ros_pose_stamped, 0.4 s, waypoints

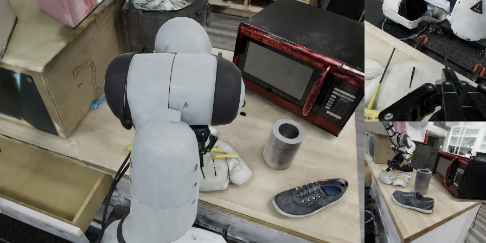R 333 18 86, -73 -35 -58, -51 85 12, 3. Camera -151 -93 854, 62 22 -76, 33 -94 -1
pose: {position: {x: 0.3327, y: 0.0184, z: 0.0856}, orientation: {x: 0.263, y: -0.850, z: 0.068, w: 0.451}}
gripper: {position: 0.0034}

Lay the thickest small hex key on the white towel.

pose: {position: {x: 0.3349, y: 0.0033, z: 0.0746}, orientation: {x: 0.258, y: -0.840, z: 0.085, w: 0.470}}
gripper: {position: 0.0001}
